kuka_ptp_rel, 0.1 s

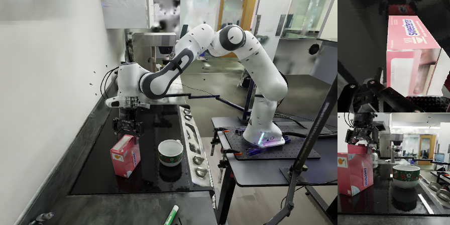R joints -19 42 38 -91 -14 133 -50, 707 195 145, 8 25 -96, -93 36 2, 85. Camera 533 835 670, -2 -86 -50, -100 2 0

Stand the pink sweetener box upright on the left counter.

PTP_REL {A1 0.03, A2 -0.01, A3 -0.01, A4 -0.08, A5 0.00, A6 0.07, A7 0.04}
GRIP(84.8)
